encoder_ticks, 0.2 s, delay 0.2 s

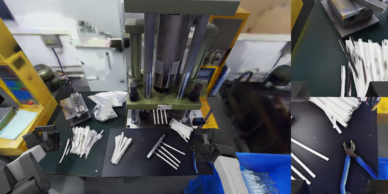R joints -11 62 49 -50 -6 -9, 215 -313 175, 46 1 -89, -1 -100 -2, 27. L joints 39 95 47 -1 22 24, 323 484 95, 71 10 -69, 12 -99 -2, 28. Camera -47 -7 909, 69 -4 -72, -2 -100 3
1917,2752,2602,1475,1981,1943,27,2492,3124,2585,2034,2299,2324,28

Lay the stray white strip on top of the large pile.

1920,2747,2627,1474,1986,1939,27,2485,3182,2588,2066,2297,2323,28
